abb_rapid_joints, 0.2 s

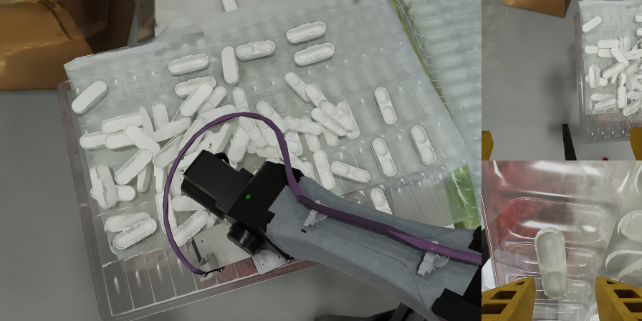R joints 39 90 46 -47 4 -59, 189 -75 96, 2 -6 -100, 99 13 2, 40. L joints 12 76 97 -84 7 12, 271 246 385, 46 -2 -89, -3 -100 1, 93. Camera 104 -12 783, 29 -8 -96, -27 -96 0
T_ROB_R: MoveAbsJ [38.6,90.2,45.6,-46.7,3.8,-59.1], vmax, fine, tool0;
T_ROB_R: g_MoveTo 39.7;
T_ROB_L: MoveAbsJ [11.7,76.2,97.0,-84.0,6.6,11.5], vmax, fine, tool0;
T_ROB_L: g_MoveTo 93.0;

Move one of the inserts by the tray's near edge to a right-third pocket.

T_ROB_R: MoveAbsJ [39.5,91.6,45.3,-46.3,1.8,-60.2], vmax, fine, tool0;
